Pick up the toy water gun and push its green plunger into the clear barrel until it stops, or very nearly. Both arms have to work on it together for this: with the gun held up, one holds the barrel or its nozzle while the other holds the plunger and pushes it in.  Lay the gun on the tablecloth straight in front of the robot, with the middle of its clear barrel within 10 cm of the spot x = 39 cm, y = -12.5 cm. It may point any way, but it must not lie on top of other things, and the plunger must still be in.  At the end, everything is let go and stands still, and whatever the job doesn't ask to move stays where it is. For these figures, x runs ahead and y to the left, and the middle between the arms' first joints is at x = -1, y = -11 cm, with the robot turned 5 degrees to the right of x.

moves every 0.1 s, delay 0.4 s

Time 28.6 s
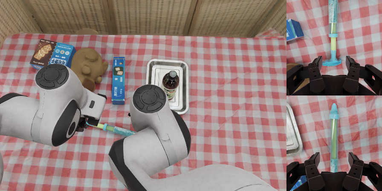C568 R505691289500600500474500403060e545556206 L454692303500600499473500404050e433554216

hold
hold
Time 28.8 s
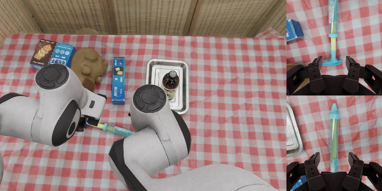C568 R505691289500600500474500403060e545556206 L454692303500600499473499404050e433554216

hold
hold
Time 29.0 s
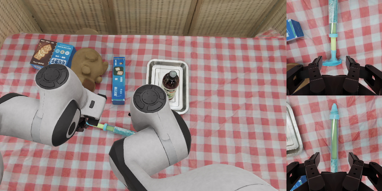C568 R505691289500600500474500403060e545556206 L454692303500600499473499404050e433554216

hold
hold
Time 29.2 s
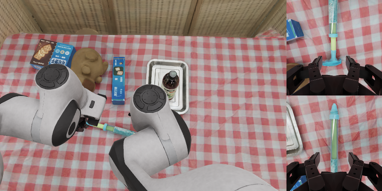C568 R505691289500600500474500403060e545556206 L454692303500600499473499404050e433554216

hold
hold
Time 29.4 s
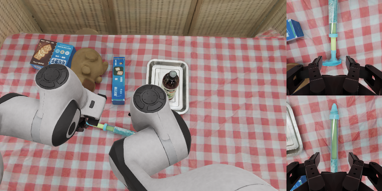C568 R505691289500600500474500403060e545556206 L454692303500600499473500404050e433554216

done
